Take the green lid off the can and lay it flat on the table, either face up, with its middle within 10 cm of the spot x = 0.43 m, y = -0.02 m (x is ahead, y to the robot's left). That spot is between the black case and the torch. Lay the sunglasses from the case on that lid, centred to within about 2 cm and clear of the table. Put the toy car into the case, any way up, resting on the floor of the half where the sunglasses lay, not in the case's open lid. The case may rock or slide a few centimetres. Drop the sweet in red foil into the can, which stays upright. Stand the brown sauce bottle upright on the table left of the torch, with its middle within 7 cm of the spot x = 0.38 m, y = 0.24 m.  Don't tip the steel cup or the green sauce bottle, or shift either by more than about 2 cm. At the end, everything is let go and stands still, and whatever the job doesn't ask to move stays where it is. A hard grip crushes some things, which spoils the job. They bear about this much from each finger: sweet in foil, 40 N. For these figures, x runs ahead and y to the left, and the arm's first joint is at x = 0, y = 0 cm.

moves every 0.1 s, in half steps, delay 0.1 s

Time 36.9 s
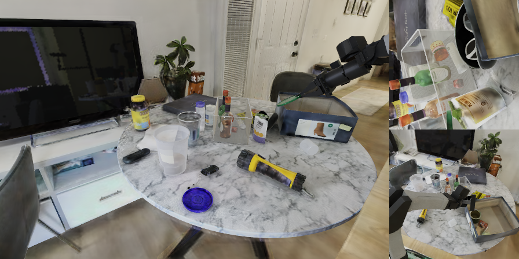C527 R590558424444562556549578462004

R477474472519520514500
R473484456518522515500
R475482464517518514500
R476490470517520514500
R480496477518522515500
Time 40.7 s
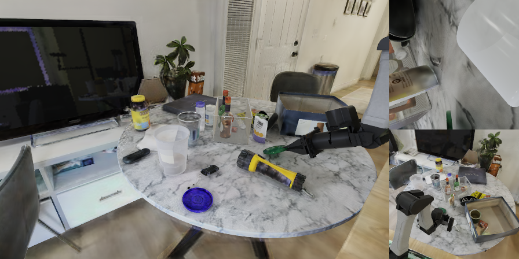C527 R579599404451554568531584455004

R505512493
R505512493
R504510495
R504510495
R503510494
R504510495
R504510495
R504510495496500497518
R503508496498500497518
R498498501501500502511
R484464525515498510500
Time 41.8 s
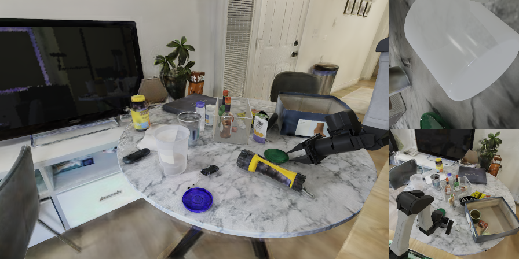C527 R582606399455563563536577448023

R482460529518498511500
R482460529518498511500
R482460529516498512500
R482464529516498512515
R482468529518498511515
R483474523514498508518
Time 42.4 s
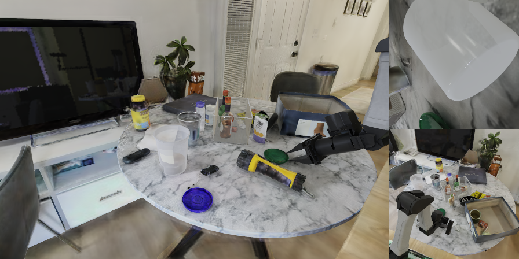C527 R582604400454561564535579450035

R490488515509500504508
R497488506503500501507
R506492494496500497500
R514490483491500491500
R523486471484500488500
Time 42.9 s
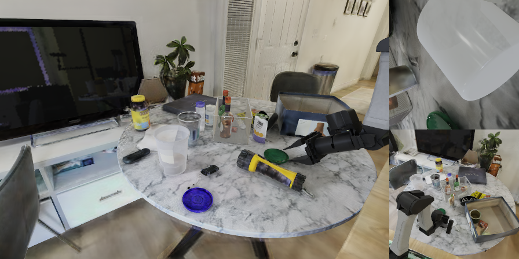C527 R582604400454562564536578449041

R526470465478500485500
R524452466478500485500
R513414482489500481500
R503382501503500477500
R491362537514500472500
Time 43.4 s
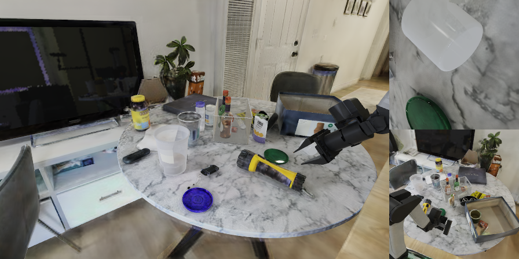C527 R588598390466578552547562438042

R478354567521498468500
R477386591520498470495
R482420595519500473495
R484448594516500475500
R485470572511500482500
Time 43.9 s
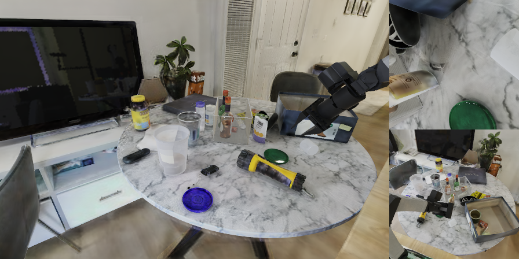C527 R585581402479580557560556443035

R478468579513498486496
R469456593519498489500
R460448616524498489500
R463444601525498495500
R463444601525498495496
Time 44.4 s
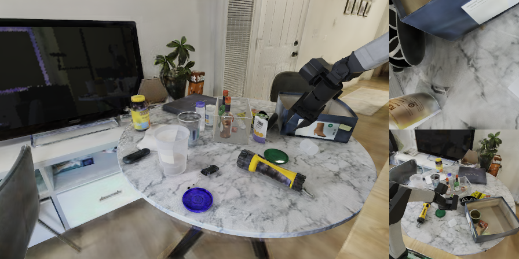C527 R584581414492583556570545444032

R464448600521498493500
R460450616522498490500
R463450598522498494500
R467448596522498494500
R468450598520498491500
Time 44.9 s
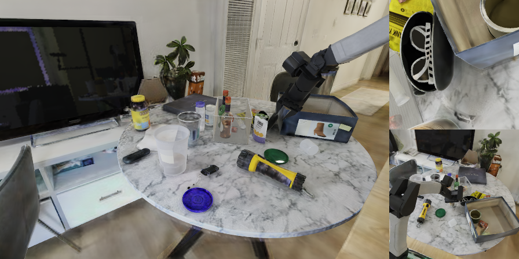C527 R580579428500581559576539447027

R463450615524498489500
R467454596522500494500
R472456594521500493495
R473458595519498489495
R470458606521498488493
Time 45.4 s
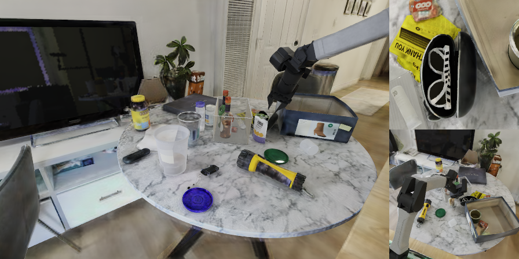C527 R577576442508578561581531450023

R474460593522498490500
R485472575520500491500
R493482561518500492500
R494488558518500492500
R492488555519500496500
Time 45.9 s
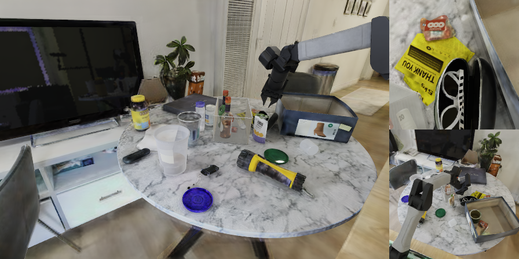C527 R576578454517575564586521453019

R488480557521500500500
R486472556522500502500
R483468555523500503500
R483468555524500505500
R485472554524500505500
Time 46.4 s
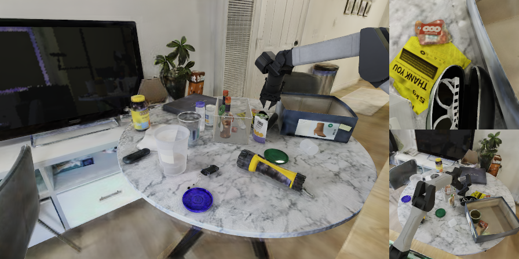C527 R578580457522573565588515454019

R481472552522500506500
R478470547522500511500
R477464545521500513500
R477462540521500513500
R475462541522502515500
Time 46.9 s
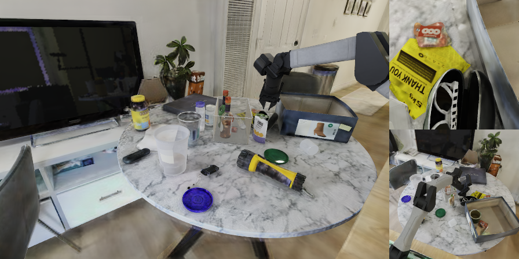C527 R578582458524572565589511455019

R475462541522502515500
R475462541522502515500
R477464540521502513500
R478470535518502513500
R483480528515502510500
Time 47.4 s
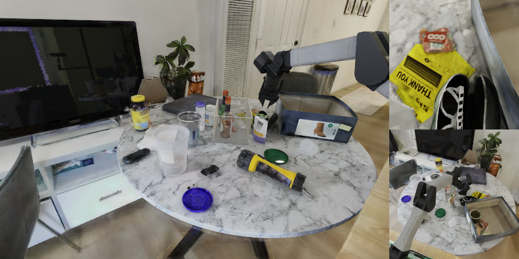C527 R577579460522570568588515456019

R489492518508500507500
R496500509505500504500
R497504504
R502506499
R504510495
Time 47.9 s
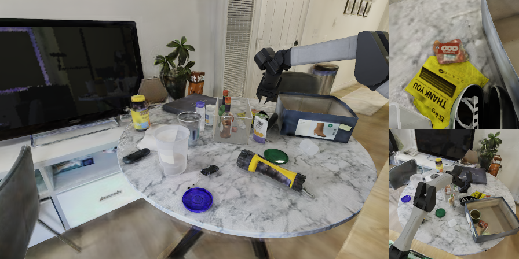C527 R575576464519566573588522457019

R503510494
R505510493
R505510493
R503508494
hold
R500496500
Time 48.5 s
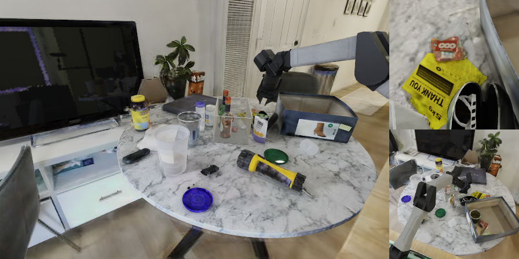C527 R575578463520567572588521457019

R500496500
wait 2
R500496500
hold
R505524502499506503500
R514550504501512506500
R518574508501514506500
R522590511502516503500
R516578521505512504500
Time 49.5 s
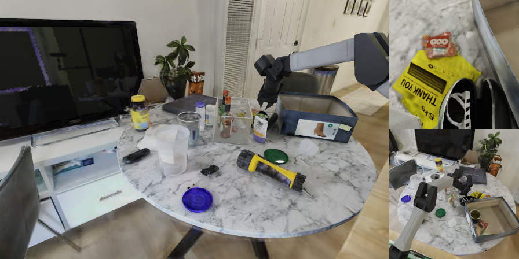C527 R578586463522568569585521452019

R510568526506508503500
R506548522507504501500
R505542520507502501500
R502538520507502501500
R501536518
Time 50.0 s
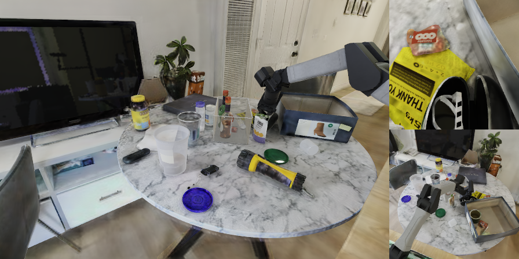C527 R579594466523567570583524450019

R502540512
R504538511
R502528512
R500522516
R500520516
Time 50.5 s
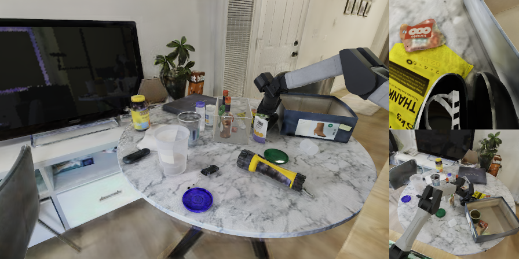C527 R580600467524568569583523449019

R498520517
R498520517
R496516514
R497514511
R496510509
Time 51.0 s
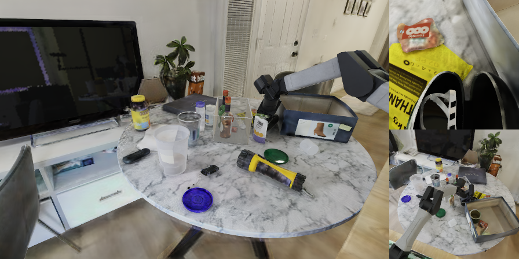C527 R580602468524568570582524449019

R496508509
R497508511
R496506509
R498506508
R498502505
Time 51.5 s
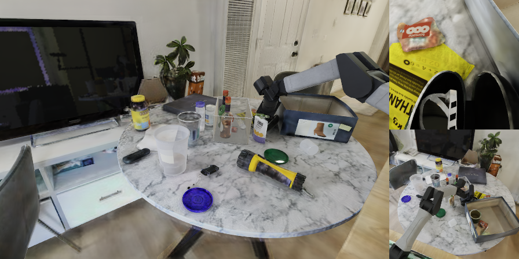C527 R580603468523567570582525449019

R500498504
R501496502
R501496502
R501496502
R501496502
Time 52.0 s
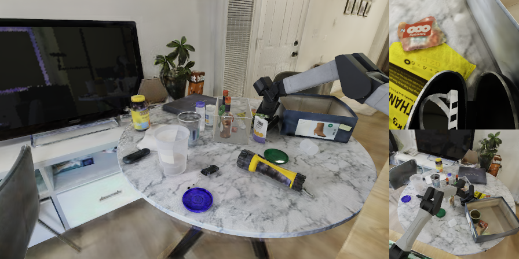C527 R580604469523567571583525449019

R501496502
R500496500
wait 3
R499498498498500501495
R499498498498500501495
R499498498498500501491
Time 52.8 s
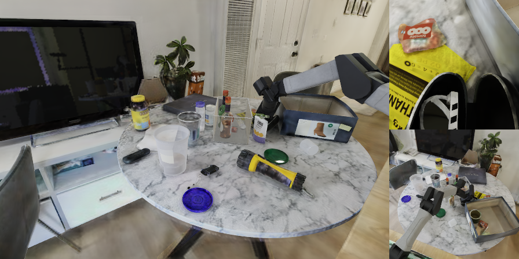C527 R580603469524566571583525449011

R499500498497500499494
R501500497497500499495
R500502496497500499496
R502484495497500499500
R500458496500500500500
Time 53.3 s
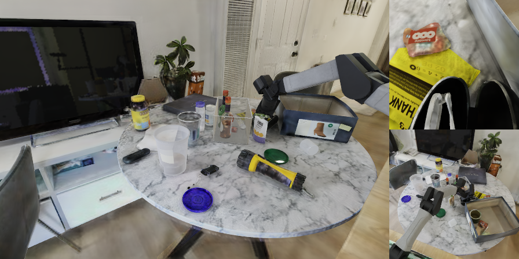C527 R580602470523565572582526450001

R499434494
R494408494
R490378494506500503505
R485350497510500506500
R484352504514500508500
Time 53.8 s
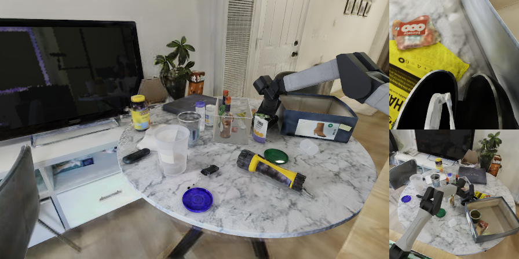C527 R581602467526569568583520448001

R475324496519500510500
R476356495517500509500
R472344479517500509500
R471334461517500509500
R479364462511502508500
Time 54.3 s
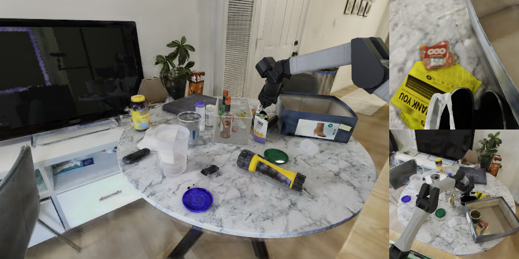C527 R578580466523565573583527450001

R479352454514502508500
R486362425514496508500
R495368393514492508500
R496400383514488508500
R485422408518488513500
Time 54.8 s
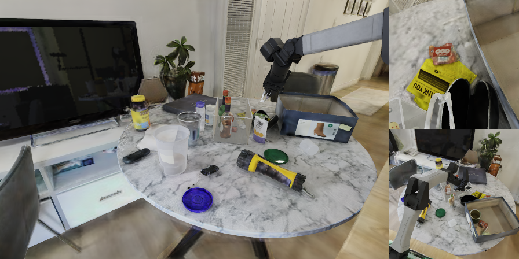C527 R578564449520565573585526454001

R482448430519488514500
R485472433516488512500
R488478426515488510500
R486470425515486510500
R481458426517484514500
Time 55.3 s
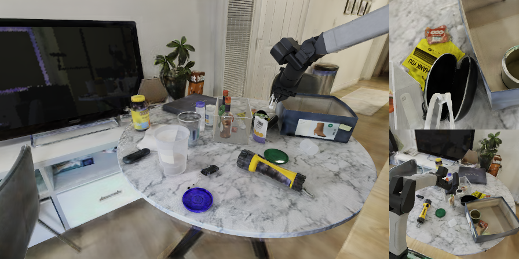C527 R578566433515565574588526459001

R480452427518484515500
R485456428517484514500
R486468425514484513500
R487478423514484513500
R487484423511484512500
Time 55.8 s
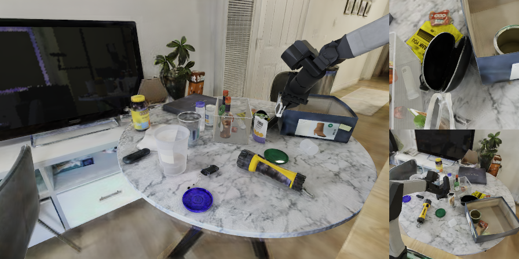C527 R578567415507564576591527468001

R486502434510486510500
R483518450511490512500
R486534459511492512500
R489524472510494510500
R485528490511498512500
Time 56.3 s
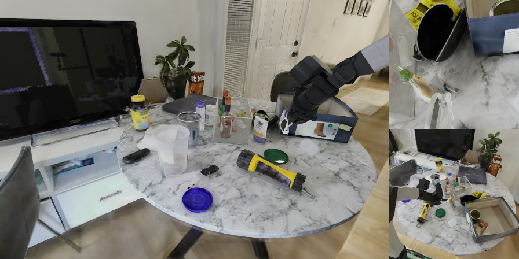C527 R579576403503566575594525475001

R480534505513500515500
R482560508512500514500
R489560501507500508500
R490562499506500506500
R486548503508500509500
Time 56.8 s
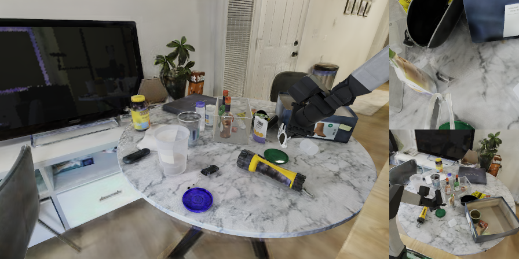C527 R579589402502565576594525476001

R484548504508500509500
R490546499507500508500
R492532498507500508500
R490522499508500509500
R488516502508500509500
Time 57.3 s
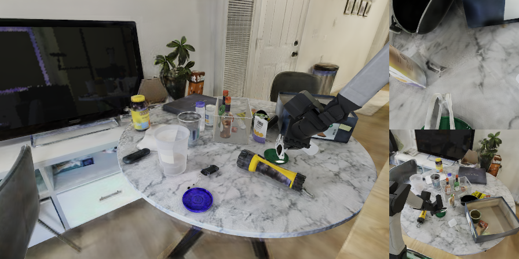C527 R578599402502565576594525476001

R489516501507500508500
R492510498506500506500
R494508497506500506500
R494508497506500506500
R494512497506500506500
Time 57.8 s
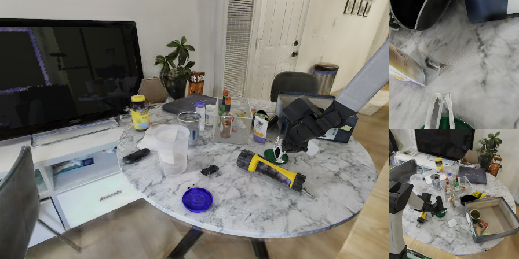C527 R577602403501565576593527476001

R496516493505500504500
R496512493505500504500
R496506493506500506500
R497500495506500506500
R499500494503500505500
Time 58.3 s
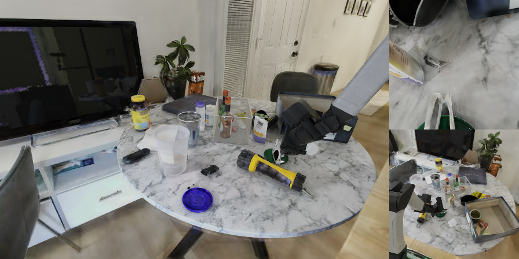C527 R577605403501564577593527477001

R499500494
R499500494
R499500494
R497498495
R498498497
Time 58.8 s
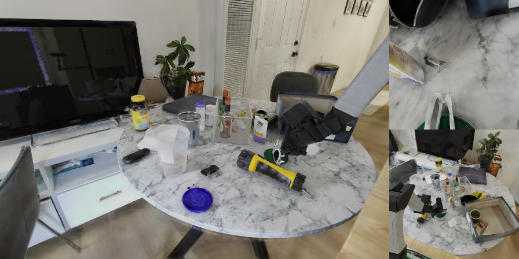C527 R577605403500563578593529477001

hold
hold
hold
R499498498500500500514
R499498498500500500511
R500498500500500500507
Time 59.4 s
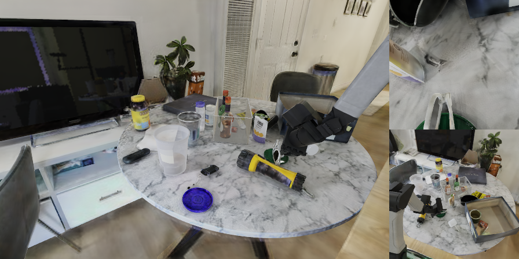C527 R577605402499563577593529477016

hold
hold
hold
hold
R500490491
R501482481
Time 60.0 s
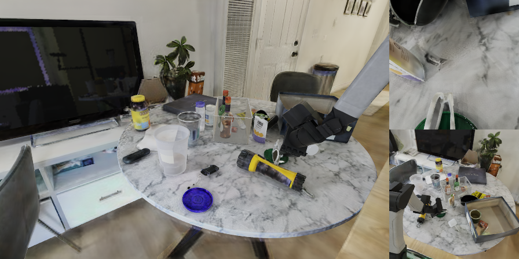C527 R577605402499563577593529477010

R500476472
R501466469
R502452458
R505444444
R503430443502488495500
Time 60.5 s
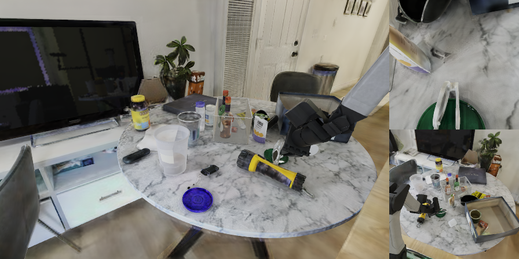C527 R575600396497563578593531478010

R500422452503476489500
R500422470503464485500
R495426480503454480500
R488436479501446477500
R487442477500440475500
